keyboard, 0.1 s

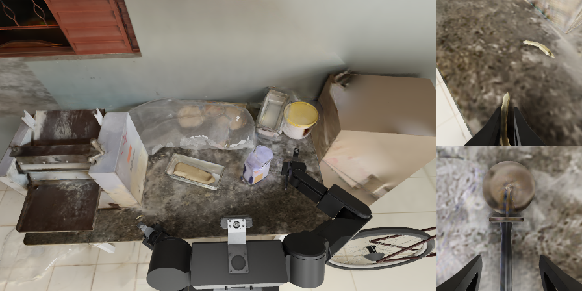R 358 1167 612, 9 93 37, 97 0 -23, 55. L -355 1215 319, -63 66 41, 55 -1 84, 12. Camera 1227, -1 83 55, 100 1 0

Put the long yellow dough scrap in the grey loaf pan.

L> x12
